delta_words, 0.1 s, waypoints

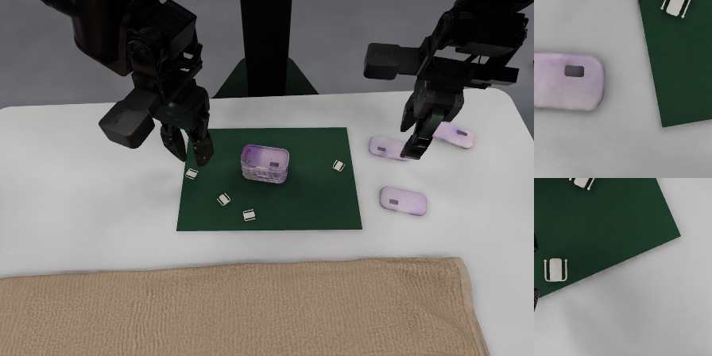R -147 520 317, -5 99 -13, -92 0 39, 29. L 270 527 357, 0 100 0, 20 0 98, 60. Camera 559, 0 88 47, 100 1 0

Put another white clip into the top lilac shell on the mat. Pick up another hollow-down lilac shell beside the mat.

R left 4 down 8 near 9 ccw 1 open 1 L right 2 down 9 cw 1 close 1
